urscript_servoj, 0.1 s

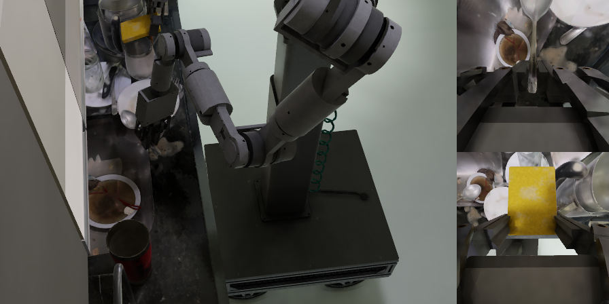R joints 124 -87 -113 -109 16 121 47, 433 -195 367, 25 2 -97, 4 -100 -1, 64. L joints 60 101 -37 -77 -9 91 -14, 466 114 235, 21 -2 -98, -84 -51 -17, 13. Torso joints 235. Base. Camera 373 1048 1429, -7 -59 -81, -99 12 0
servoj([2.1712, -1.5132, -1.9641, -1.8997, 0.2798, 2.1166, 0.8207]) # right
rq_move(34) # right
servoj([1.0461, 1.7610, -0.6504, -1.3485, -0.1539, 1.5836, -0.2488]) # left
rq_move(211) # left
set_torso([0.235])
set_base([0.000, 0.000, 0.0000])

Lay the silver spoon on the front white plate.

rq_move(48) # right
servoj([1.0289, 1.7718, -0.6142, -1.3342, -0.1790, 1.5841, -0.2951]) # left
rq_move(225) # left
set_base([0.000, 0.000, 0.0002])
